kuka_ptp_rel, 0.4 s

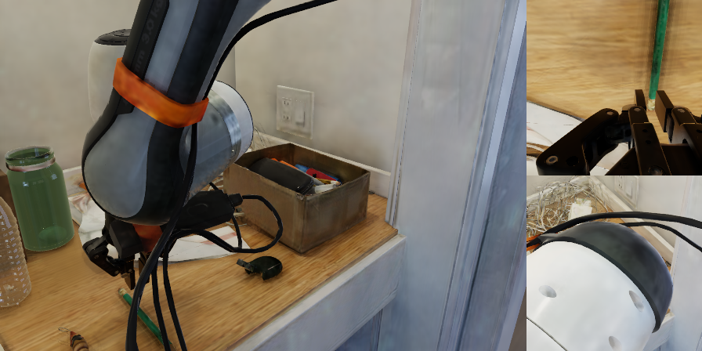R joints 26 33 -14 -120 1 165 25, 621 124 50, 22 -3 -98, 15 99 0, 17. Camera 141 387 424, 62 -69 -39, -74 -67 0

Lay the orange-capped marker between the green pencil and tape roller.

PTP_REL {A1 -4.56, A2 -2.54, A3 0.24, A4 0.86, A5 0.87, A6 -3.94, A7 -4.61}
GRIP(17.2)
